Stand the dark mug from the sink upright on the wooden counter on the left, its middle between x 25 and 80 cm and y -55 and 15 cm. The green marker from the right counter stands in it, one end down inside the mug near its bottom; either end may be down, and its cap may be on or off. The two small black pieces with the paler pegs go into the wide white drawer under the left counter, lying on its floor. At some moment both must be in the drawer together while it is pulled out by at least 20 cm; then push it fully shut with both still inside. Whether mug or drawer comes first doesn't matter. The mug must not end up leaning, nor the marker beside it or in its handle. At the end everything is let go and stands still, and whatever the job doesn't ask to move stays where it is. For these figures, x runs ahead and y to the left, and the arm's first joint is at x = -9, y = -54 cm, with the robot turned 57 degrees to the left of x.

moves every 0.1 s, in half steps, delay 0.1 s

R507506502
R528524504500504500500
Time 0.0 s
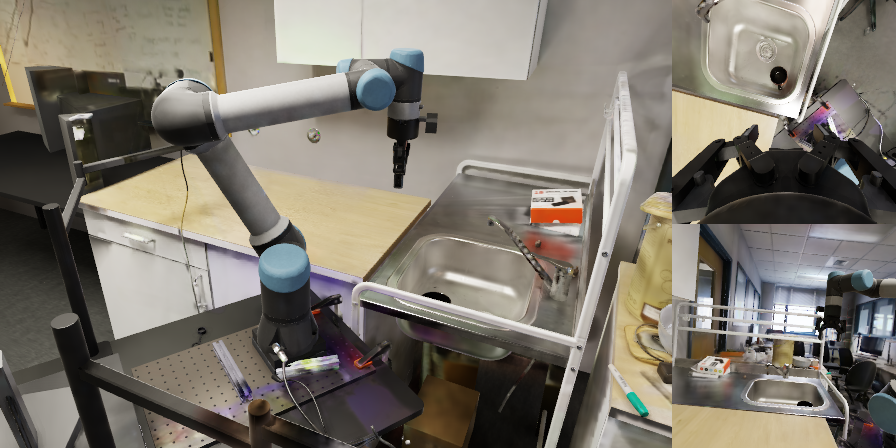C525 R545597535500600500480500402085

R557552510500508500500
R591588517500514500500
R620628523500520500500
R640668529501524502500
R648704533501528502500
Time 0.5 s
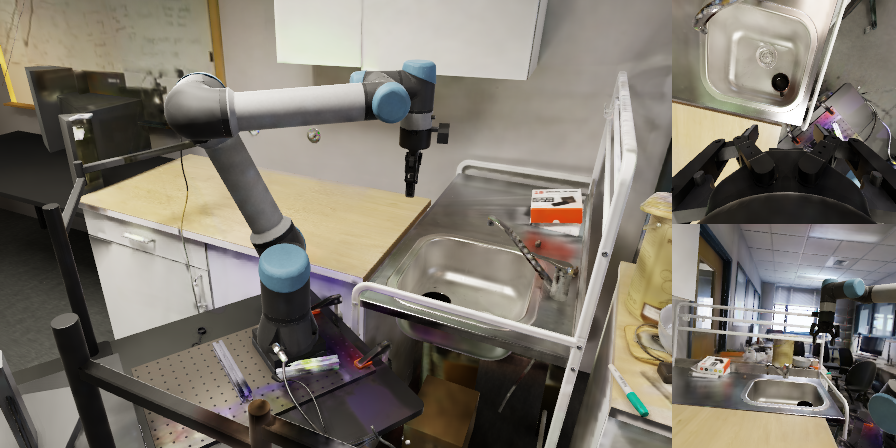C525 R555606537501600500475500403085

R612668527501524502500
R606690527501526502500
R594708528501528502500
R586734531500530500500
R561690523500524500500
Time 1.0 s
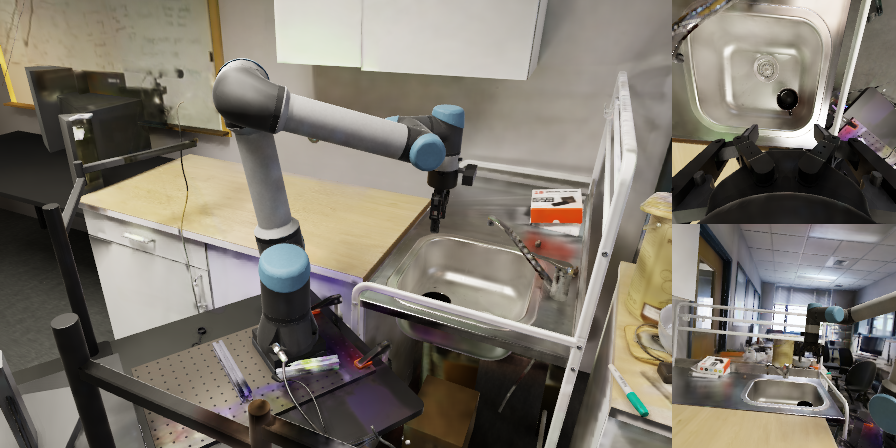C525 R574633541500600500462500407085

R547698524500524500500
R531696520501524502500
R518700520499524502500
R507690517499524502500
R498666513499520502500
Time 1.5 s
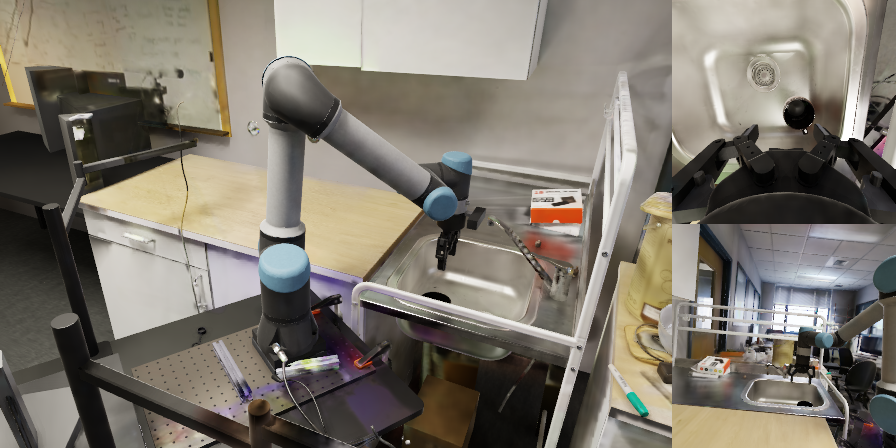C525 R582663544501600500450500413085

R492626509501516502500
R491584505501510502500
R490550503501506502500
R492528502
R492514502
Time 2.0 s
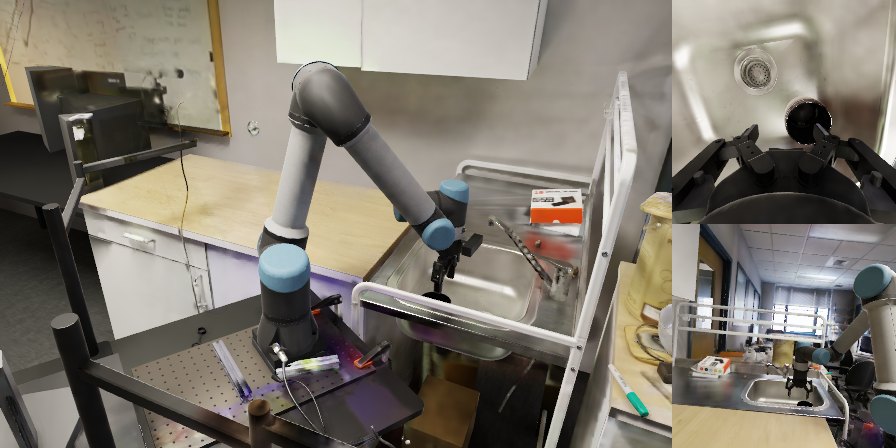C525 R583680545500600500444500417085

R492508502
R494506502
R494506502
R496504501
hold
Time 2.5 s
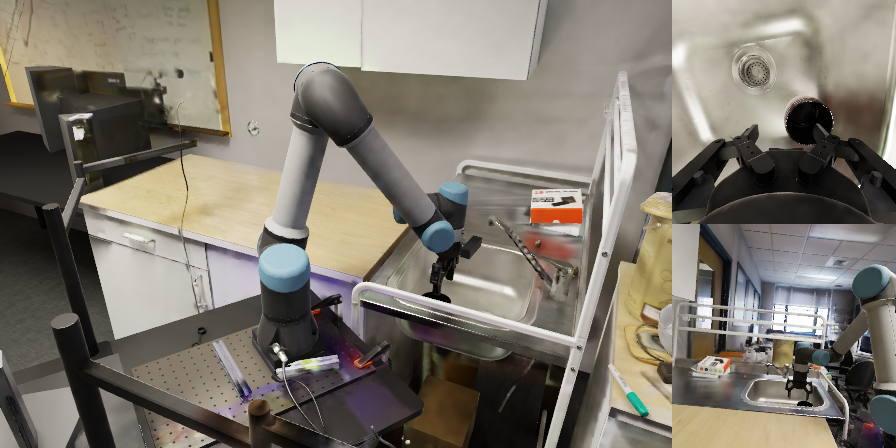C525 R582681546500600500443500418085

hold
hold
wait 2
R500510500499500498460
R499522498499500498460
R498534499499500498460
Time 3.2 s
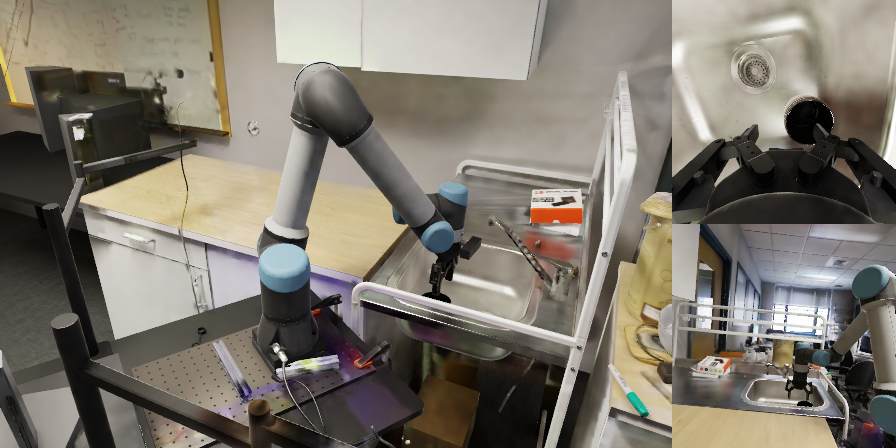C525 R582682546500600500443500418085

R498542499
R498542499500500500465
R498542499500500500480
R498538501500500500493
R500532500500500500493
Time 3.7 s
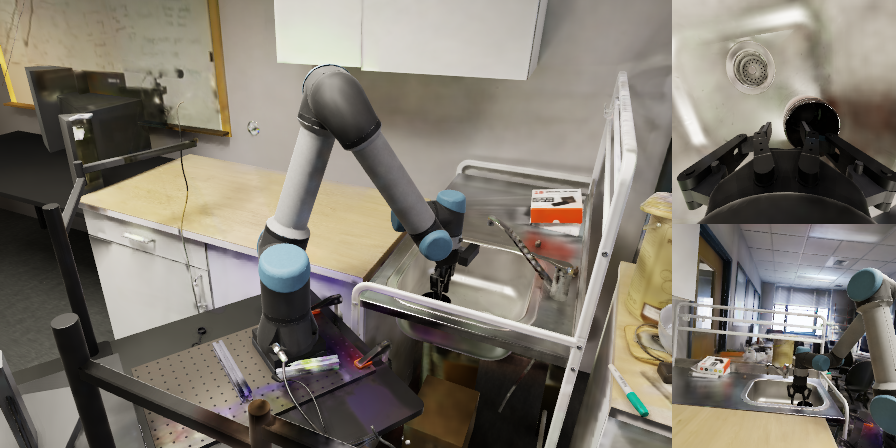C525 R581688546500600500443500418043

R500526500
R500518500
R500512500
R500506500500500500462
R500504500500500500462
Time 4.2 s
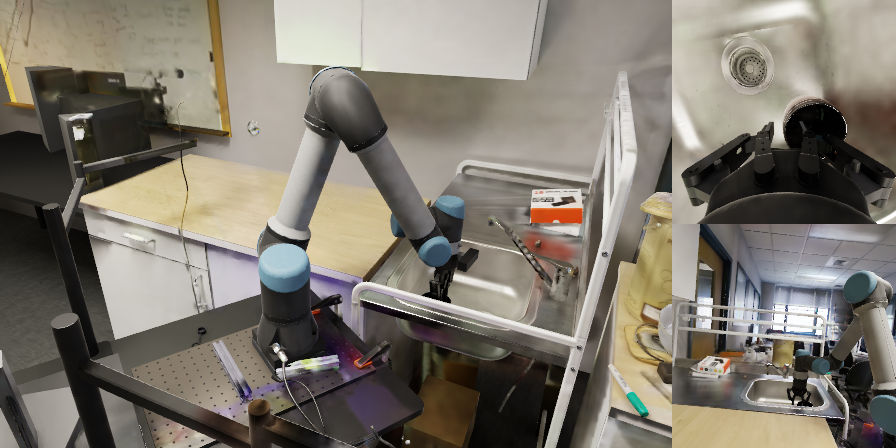C525 R581691546500600500443500418038

R500502500500500500462
hold
R500500500500500500474
R500498500500500500489
R500498500500500500491
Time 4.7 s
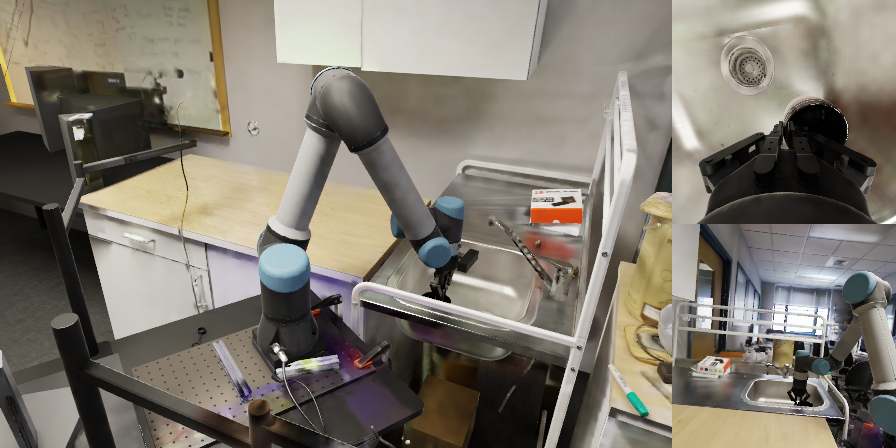C525 R581692546500600500443500418009

R500498500500500500491
R500498500500500500491
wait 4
R500486500
R502474499
R502464499
R502456499
R504452499
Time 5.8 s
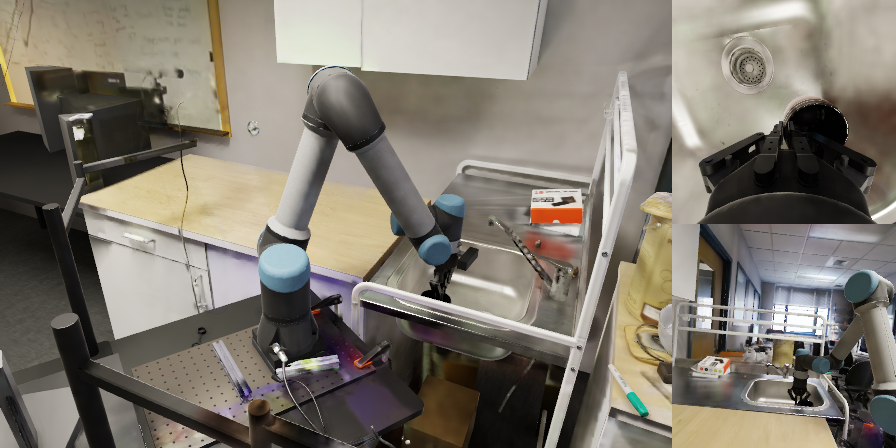C525 R581690546500600500443500418009

R504450501
R504448501
R504456501
R504456501
R504456501
